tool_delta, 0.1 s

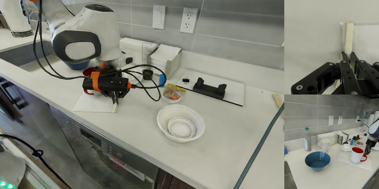R -107 393 448, 1 99 10, -100 0 7, 11. Camera 411, 1 62 78, 100 -1 0

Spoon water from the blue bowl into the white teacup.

R499501482500500500489
